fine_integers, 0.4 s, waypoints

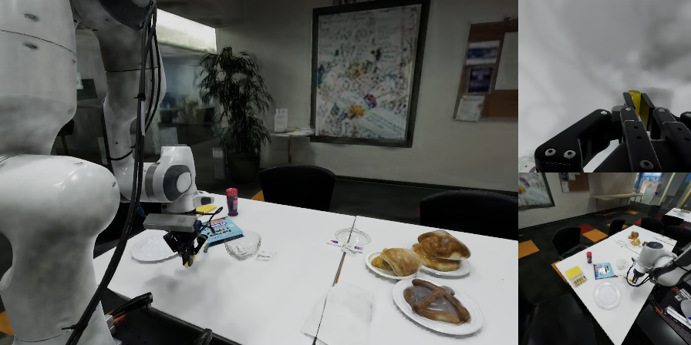R 349 132 52, -3 -2 -100, -37 93 -1, 14. Camera -106 -463 529, 78 56 -28, 58 -82 -3
34914,13241,5217,5786,-30555,225,1373

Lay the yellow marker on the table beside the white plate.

30881,20397,4539,554,-31040,53,2
